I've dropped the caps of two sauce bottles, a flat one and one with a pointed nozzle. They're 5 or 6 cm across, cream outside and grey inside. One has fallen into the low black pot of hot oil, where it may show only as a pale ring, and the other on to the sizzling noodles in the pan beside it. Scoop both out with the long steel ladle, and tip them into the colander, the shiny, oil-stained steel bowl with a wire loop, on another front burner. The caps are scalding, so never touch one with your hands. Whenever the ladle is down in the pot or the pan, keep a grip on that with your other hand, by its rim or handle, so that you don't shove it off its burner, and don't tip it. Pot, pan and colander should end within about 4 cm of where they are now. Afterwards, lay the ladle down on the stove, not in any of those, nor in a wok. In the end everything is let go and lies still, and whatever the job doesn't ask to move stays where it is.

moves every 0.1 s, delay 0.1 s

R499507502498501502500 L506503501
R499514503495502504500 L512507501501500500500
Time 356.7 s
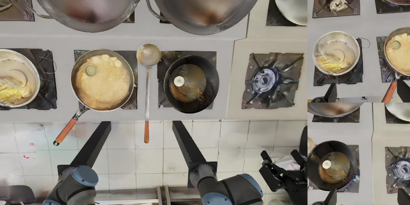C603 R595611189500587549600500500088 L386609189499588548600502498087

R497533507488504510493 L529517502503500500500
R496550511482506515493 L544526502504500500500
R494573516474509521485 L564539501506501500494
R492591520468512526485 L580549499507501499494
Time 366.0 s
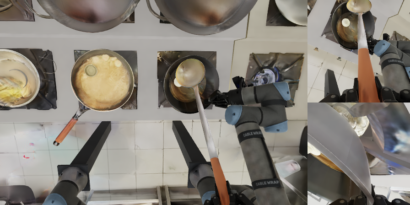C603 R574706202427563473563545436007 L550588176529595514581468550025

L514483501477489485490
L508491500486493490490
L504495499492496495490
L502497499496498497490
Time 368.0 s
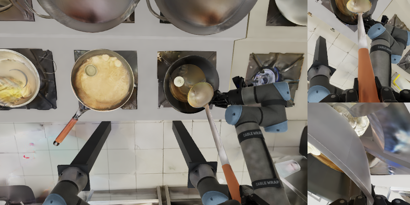C603 R574706202427563473562545436007 L553584176540592499571470563025

L510535494501500502490
L514551492501499503490
L517563489502499504490
L518568488502499504490
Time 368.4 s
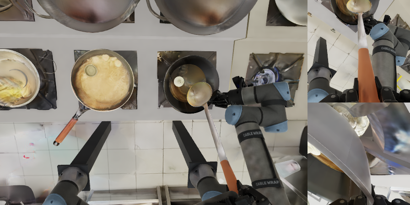C603 R574706202427563473562545436007 L555592175539592500572470563025

L518570488502499504490
L517563488503500504490
L516556489503500504490
L508542496503498504490
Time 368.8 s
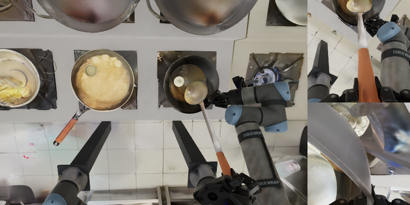C603 R574706202427563473562545436007 L559608172535594501572472563025

L501530503502497503490
L494520511501496503490
L489513517501495502490
L484514514505493503490
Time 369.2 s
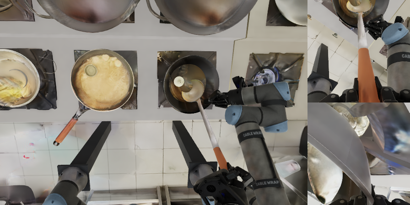C603 R574706202427563473562545436007 L560616172533594504572472563025

L481518509509491503490
L487526490513495505490
L496532472517500507490
L503546449521506510490
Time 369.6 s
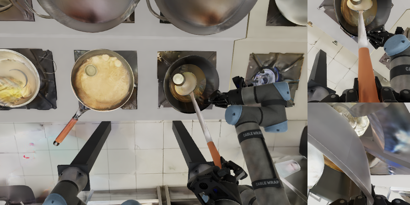C603 R574706202427563473562545436007 L557620174530595512570470565025

L508558433525510513490
L498570423528517515490
L486579419530523517490
L471582422530528518490
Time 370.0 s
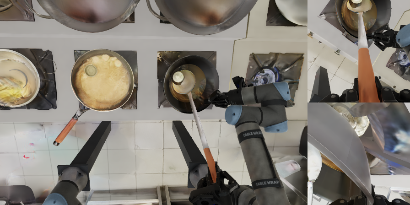C603 R574706202427563473562545436007 L558633159523593528577465553025

L461582426529531519490
L456570431528537521490
L454558436527542523490
L446523453524543525490
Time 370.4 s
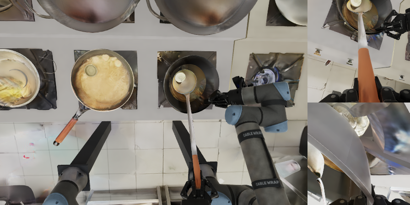C603 R574706202427563473562545436007 L548654139518586547594471517025

L438492469521542527490
L437469485517536526490
L438457496514532524490
L449460501510524519490
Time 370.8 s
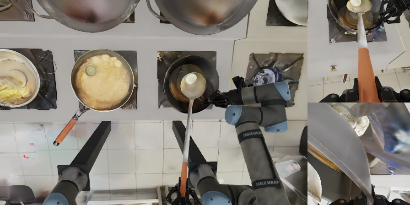C603 R574706202427563473562545436007 L536654132518582555598489485025

L460466503508518515490
L473477504505511510490
L484486503503507506490
L491493502502503503490
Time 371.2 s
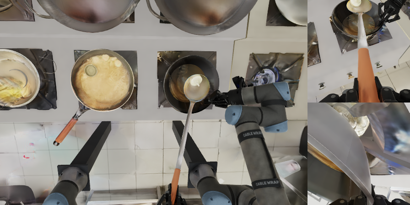C603 R574706202427563473562545436007 L526645133517580558595503468025

L495496502
L497498502
L498499502
hold
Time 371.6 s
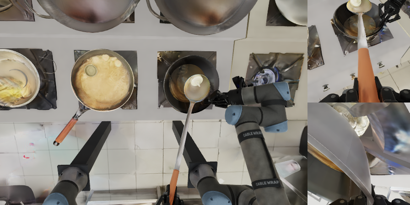C603 R574706202427563473562545436007 L525644133517579559594506466025

hold
hold
hold
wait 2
R500500500500500500535 L498498499
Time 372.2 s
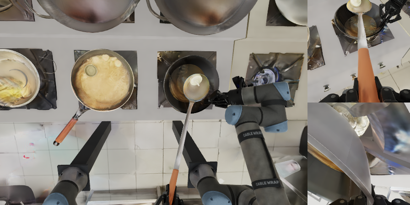C603 R574706202427563473562545436007 L524644133516579559594506466025

R500500500500500500535 L495497499499499500490
R500500500500500500535 L487492498498496500490
R500500500500500500535 L479488498497494500490
R504496502500500500522 L468481497496490499490
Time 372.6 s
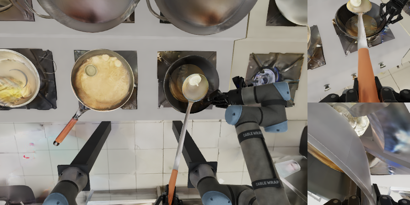C603 R574706202427563473562545436037 L522643133515580558594506468025

R508493503500500500506 L459475498495488499490
R521481509 L448471499495485498490
R533471514 L441469500495482498490
R514462518504498497500 L436469501495481498490
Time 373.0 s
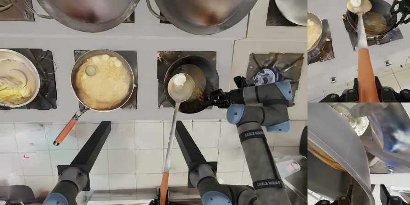C603 R575704202427563473562545436042 L514638133511581557597504476025

R493456521508497494500 L433470503495480499490
R456459519513496491500 L431473505495480499490
R426464518516495489500 L430475506496479499490
R404471516519494487500 L429478509496479499490
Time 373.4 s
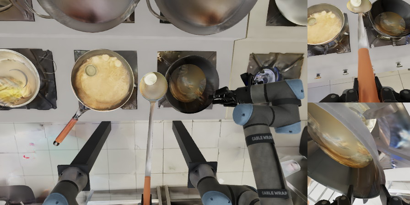C603 R575695207431568475566545440043 L498631134502584555600502492025

R391476513520494487500 L429481510497479499490
R384480512521494486500 L429485512498479499490
R380483512521494486500 L429488514498480499490
R379486512521494486500 L428493515499480500490
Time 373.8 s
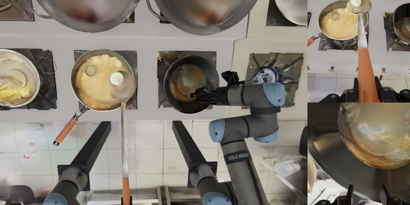C603 R551689211441579483574546450043 L481626138494585552600501510025

R378488512521494486500 L428496517499480500490
R377490512521494486500 L427500519500479500490
R377492512521494486500 L427503520501479501490
R386493512520494488500 L426507522501479501490
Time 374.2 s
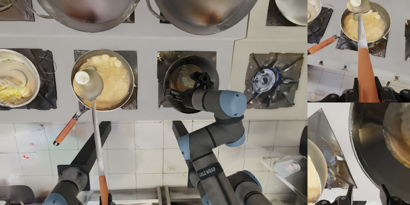C603 R522686215452587494582543462043 L464625142485585550596501526025

R396496511518495489500 L426510524502480501490
R417498508515496491500 L425513526503480502490
R436499507511497493500 L424516527503480502490
R458499504508498496500 L424520530504480502490
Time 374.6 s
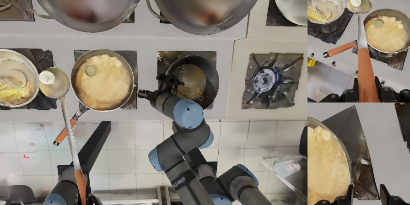C603 R497685218461592506588539472043 L446627149476584548590501543025

R474500503505499497500 L423523531504480502490
R486500502 L426525531504481503490
R493500501 L428526531505482503490
R496500501 L437525527504484503490
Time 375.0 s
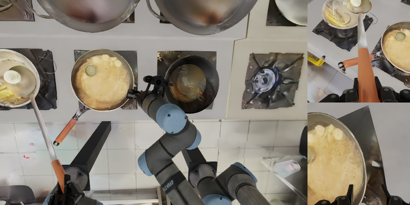C603 R490685219464593510589538475043 L428632157467582546582501557025

R498500501 L445523524504486502490
L458518519503490502490
L468514514502492501490
L480509509502495501490
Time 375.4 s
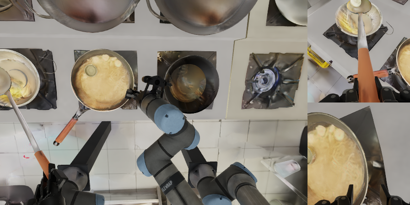C603 R489685219464593511589537475043 L413638163459580544574501567025

L488505505
L494503503
L497501501
hold
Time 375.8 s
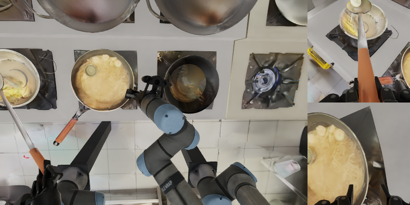C603 R489685219464593511589537475043 L410639165458579544572500569025

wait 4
R499504500 L500503500497502503490
R497509500 L499505500494504505490
R492519501 L497512499486508513490
R488529502 L496518498478513520490
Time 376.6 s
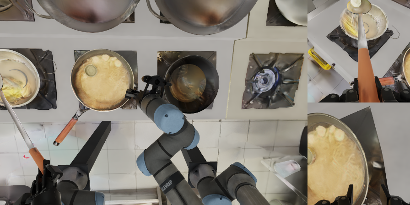C603 R489686220464593511589538475043 L410640165456579543573504568025

R484539503 L494524498469518529490
R481545503 L492530497461523536490
R482544503 L492527498456526541490
R484541503 L492522499452529544490
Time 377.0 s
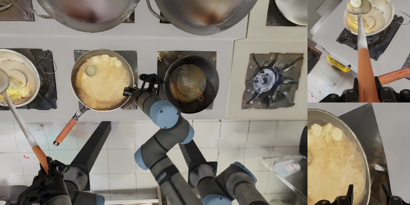C603 R485694221464593511589538475043 L408645164444577532577533554025

R488532502 L493508502450531546490
R491524502 L495496504449532546490
R494515501 L498488507449532547490
R496509501 L502484508450532547490
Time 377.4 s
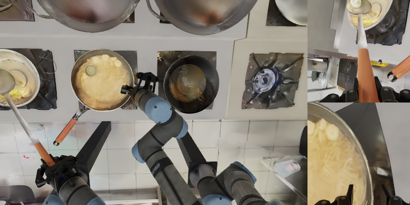C603 R482702221464593510589538475043 L406649164421559519561579507025

R497505501 L505485509453531545490
R498503500 L508487509456530543490
R498501500500500500460 L501477504468522532490
R499500500500500500460 L493466499479515521490
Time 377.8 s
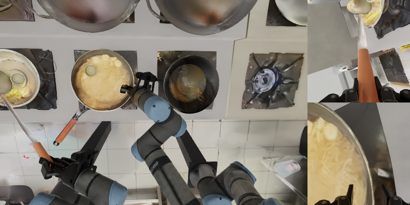C603 R482704221464593510589538475043 L407646165410537522529590468025

R500499500500500500460 L493456497498502502490
L496450497514491486490
R500499500500500500473 L504445494527483470490
R500499500500500500490 L511443491536478459490
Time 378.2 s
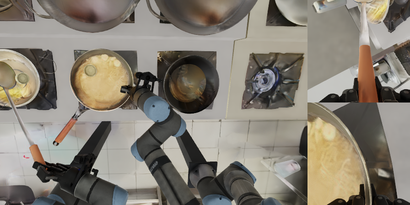C603 R481704222464593511589538475008 L405635165409534524523590463025

R501500499499500500492 L523445483539478449490
R501500499499500500492 L534447476540480443490
R501500499500500500492 L548449476537480439490
L560450478535481436490
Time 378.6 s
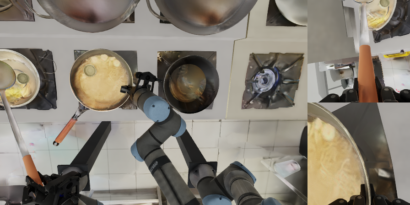C603 R481704222464593510589537475008 L411622160426563523564577498025

L571446489528478434490
L579441499522476433490
L580433518511473433490
L578426534502472433490
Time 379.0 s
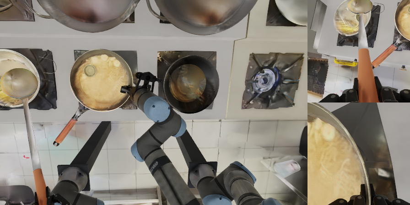C603 R481704221464593511589538475008 L425612157458586528590536523025

L566425557491473436490
L554426575482474438490
L536438584478478446490
L522449588476482454490
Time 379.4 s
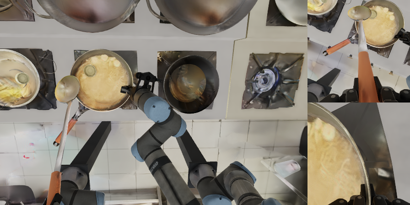C603 R481704221464593511589538475008 L443594170509598515588485546025

L510465575479487465490
L504477561483490474490
L501487541488494483490
L500493525493496490490
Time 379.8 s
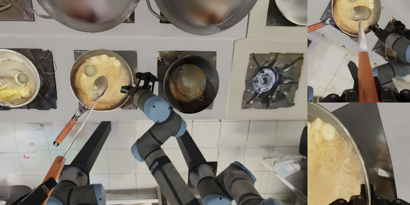C603 R481704221464593511589538475008 L446586187535594501576472559025

L500496514496498495490
L500498507498499497490
L501498503
L501499502
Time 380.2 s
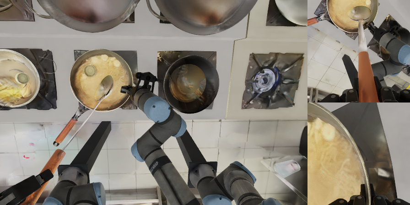C603 R481704221464593511589538475008 L446585190539592498574470561025

hold
hold
hold
hold
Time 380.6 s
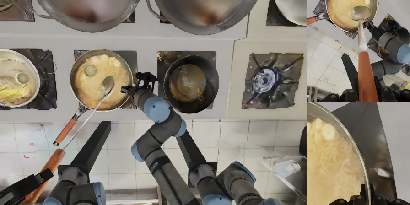C603 R481704221464593511589538475008 L446585191539592498573470561025

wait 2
L498500499502500502490
L496500499503500503490
L497509496505500506490
L499519493507500508490
L506535489507500508490
L513548485506500507490
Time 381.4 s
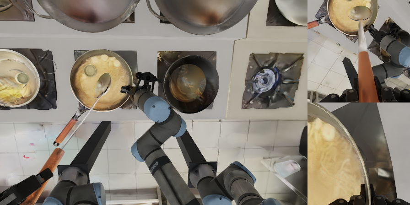C603 R482704221464593511589538475008 L445587190535594502575471560025

L518554484505500506490
L520556483505500506490
L516550486504500505490
L512544490504500505490
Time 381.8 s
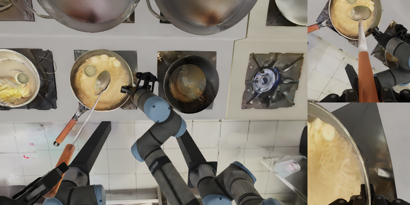C603 R482704221464593511589538475008 L449600186530595507576472558025

L500531499503500504490
L490520507502499503490
L482512513
L477507516
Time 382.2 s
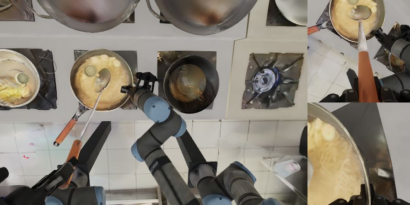C603 R482704221464593511589538475008 L449607186527596509577473558025

L475506518502500503490
L474506519503500505490
L486514502508502508490
L499521485511503510490
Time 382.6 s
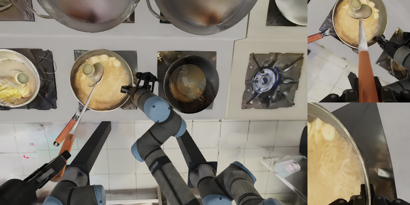C603 R482704221464593511589538475008 L444608190525596511578474557025

L514536461516506513490
L526546442520508516490
L527561429525511519490
L524572421528513521490
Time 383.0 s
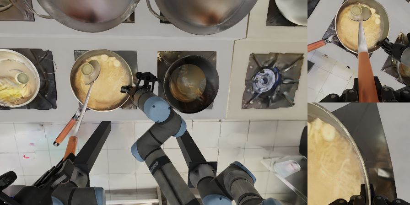C603 R482704221464593511589538475008 L448616181515596524583475549025

L525575416528515521490
L526574414526515521490
L525565413526517522490
L525556414525518522490
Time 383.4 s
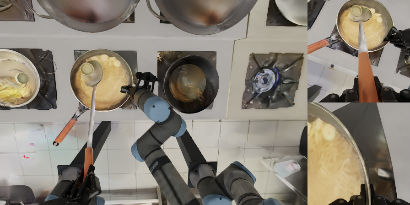C603 R482704221464593511589538475008 L453632163503591541592481535025

L515543423525519524490
L506534432525520525490
L499523448522517521490
L496516462518514518490
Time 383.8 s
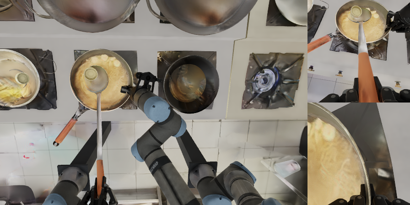C603 R482704221464593511589538475008 L457645142494579561599496515025

L496509477512509512490
L497505487507506507490
L497503493504503504490
L498502497502502502490
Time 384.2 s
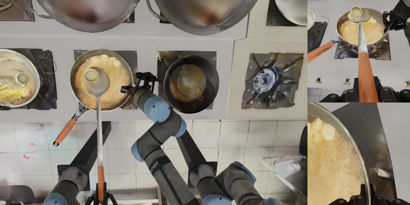C603 R482704221464593511589538475008 L456647136492572569600504508025

L499501499
hold
hold
hold
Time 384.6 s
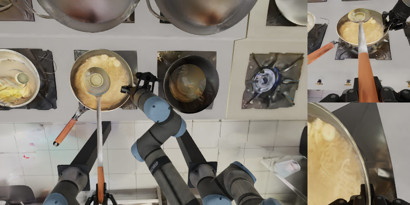C603 R482704221464593511589538475008 L456647136492571570600505507025

hold
hold
hold
R500500500499500500534 L499497501499498500490
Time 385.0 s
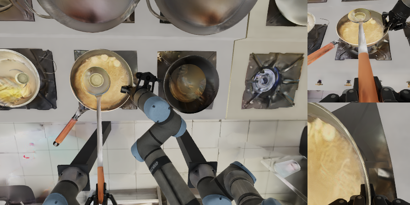C603 R482704221464593511589538475008 L456647136492571570600505507025

R500500500499500500534 L498493502499497499490
R500500500500500500534 L496485505497493499490
R500499501500500500534 L494476508496490498490
R501493502501500500521 L490466513495485497490
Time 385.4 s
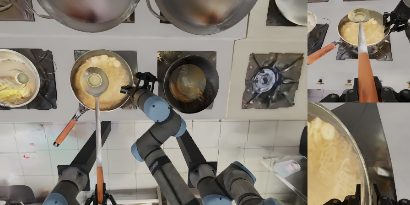C603 R482704221464593510589537475029 L456645136490572569599504509025

R503488501501500500505 L487458518494481496490
R510474499 L482454526493475496490
R516460498 L477452532493471496490
R530445494502500499500 L473457539494468496490
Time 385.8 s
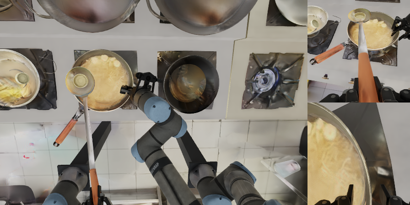C603 R482701221464593510590537475042 L453636141482575564597503524025

R542434490503499498500 L470463544495467497490
R559431485505498495500 L466474549497466498490
R572430482507498493500 L464484553499465499490
R582432479509497491500 L461498557501465501490
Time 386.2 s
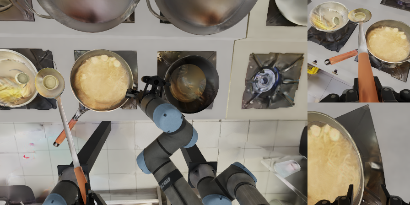C603 R493685218466593512591536477042 L445627153467578552586502552025

R588434477510497490500 L459508560502465502490
R592435476511496490500 L458518560503468503490
R593436475511496489500 L459526558504470504490
R594436475511496489500 L463529552505474505490
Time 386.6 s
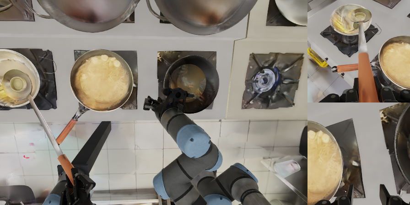C603 R513668212473594519594530483042 L436629167452577542568502573025

R594436475511496489500 L467530545505478505490
R587441477511497490500 L474527535504483504490
R580447478510497491500 L480522526503487503490
R563458483508498493500 L486515517502492502490
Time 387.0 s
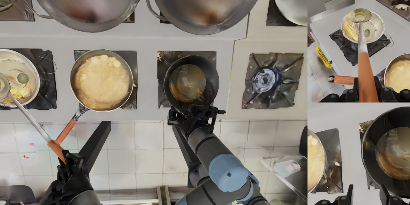C603 R532655207480595525596524488042 L429635176443574537555501583025

R549468486506498494500 L492509510501495501490
R532480491504499496500 L495505505
R520488495503499497500 L498503503
R512494498 L499502501
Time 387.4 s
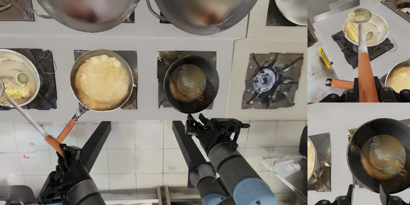C603 R544646203484594530598520491042 L427638180440573535551501586025

R507497499
R504499500
R503500500
R502500500
